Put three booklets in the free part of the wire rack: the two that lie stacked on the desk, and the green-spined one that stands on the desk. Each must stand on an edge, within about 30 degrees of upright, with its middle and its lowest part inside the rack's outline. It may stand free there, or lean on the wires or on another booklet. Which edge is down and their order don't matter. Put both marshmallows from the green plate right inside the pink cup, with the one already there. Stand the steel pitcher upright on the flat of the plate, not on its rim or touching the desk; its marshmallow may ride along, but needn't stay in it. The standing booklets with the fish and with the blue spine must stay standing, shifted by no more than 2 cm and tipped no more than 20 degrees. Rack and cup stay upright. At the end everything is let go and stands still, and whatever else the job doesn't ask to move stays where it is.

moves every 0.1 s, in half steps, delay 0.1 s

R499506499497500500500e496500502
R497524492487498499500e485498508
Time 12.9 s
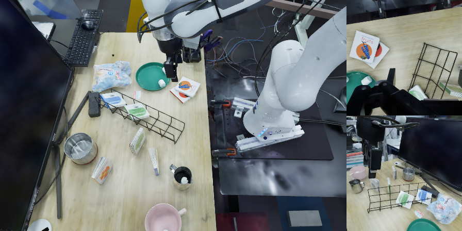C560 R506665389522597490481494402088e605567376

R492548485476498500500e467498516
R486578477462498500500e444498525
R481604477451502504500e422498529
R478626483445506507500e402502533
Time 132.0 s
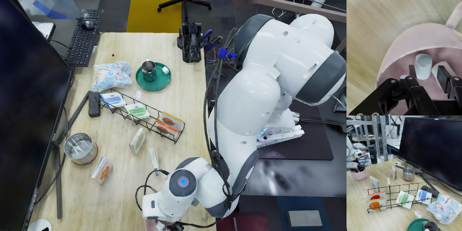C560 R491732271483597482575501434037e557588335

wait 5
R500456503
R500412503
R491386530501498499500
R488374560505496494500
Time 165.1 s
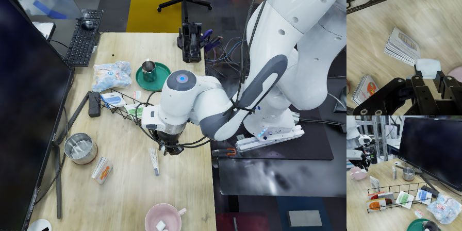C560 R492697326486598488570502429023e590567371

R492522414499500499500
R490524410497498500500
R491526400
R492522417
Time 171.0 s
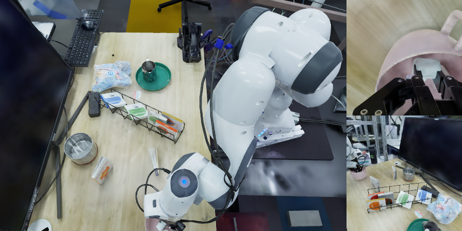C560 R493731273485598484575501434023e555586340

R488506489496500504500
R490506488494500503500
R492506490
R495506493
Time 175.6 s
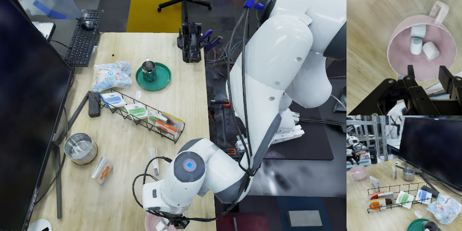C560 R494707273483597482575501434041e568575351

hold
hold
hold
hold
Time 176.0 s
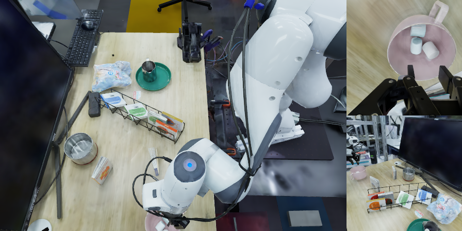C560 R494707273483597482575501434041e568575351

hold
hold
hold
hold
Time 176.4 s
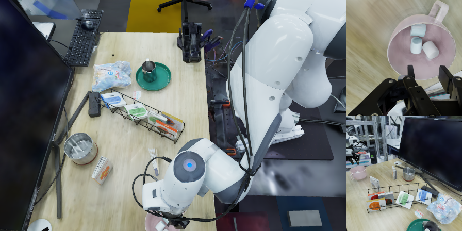C560 R494707273483597482575501434041e568575351

hold
hold
hold
hold
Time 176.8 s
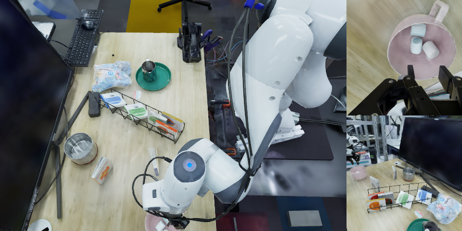C560 R494707273483597482575501434041e568575351

done
